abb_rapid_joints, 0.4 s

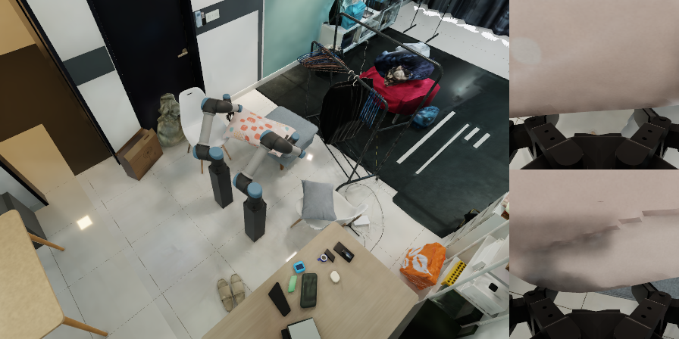R joints -173 -37 85 -147 -71 -103, 702 52 505, 10 34 -94, 92 33 22, 82. L joints -146 -40 81 -130 -98 -260, 535 732 528, 6 -14 -99, -91 -41 1, 85. Camera -817 -1176 2728, 39 45 -80, 75 -66 0
T_ROB_R: MoveAbsJ [-173.0,-36.6,85.3,-147.4,-71.2,-103.4], vmax, fine, tool0;
T_ROB_R: g_MoveTo 82.3;
T_ROB_L: MoveAbsJ [-145.6,-39.6,81.0,-129.6,-98.5,-259.9], vmax, fine, tool0;
T_ROB_L: g_MoveTo 84.7;

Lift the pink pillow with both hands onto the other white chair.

T_ROB_R: MoveAbsJ [-171.5,-37.4,85.3,-147.0,-70.7,-103.8], vmax, fine, tool0;
T_ROB_R: g_MoveTo 82.4;
T_ROB_L: MoveAbsJ [-143.8,-41.6,83.7,-130.1,-98.7,-259.7], vmax, fine, tool0;
T_ROB_L: g_MoveTo 84.6;
